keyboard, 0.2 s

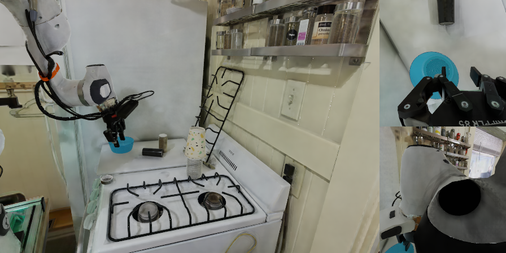R -302 389 869, 15 97 18, -16 20 -97, 51. Camera 496, 2 33 95, 100 -5 0

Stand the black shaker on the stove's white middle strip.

> d49 r4 w5 k6 q1 l10 z15
